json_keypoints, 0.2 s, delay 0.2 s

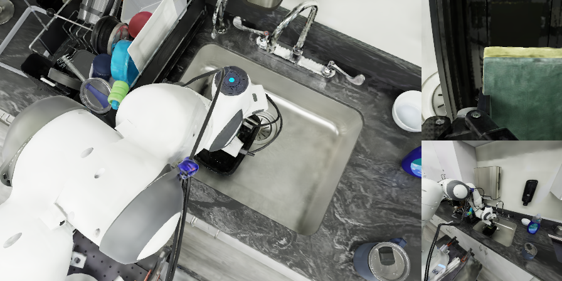R 600 -100 -43, 10 0 -100, 7 100 0, 66. Camera 255 -222 943, 26 15 -95, 48 -88 0
{"arm": {"points": [588.3, -99.8, 76.8, 597.2, -143.4, -42.7, 603.0, -57.3, -42.5]}}

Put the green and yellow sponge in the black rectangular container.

{"arm": {"points": [600.0, -102.6, 16.8, 612.6, -126.4, -102.5, 614.7, -79.6, -102.4]}}
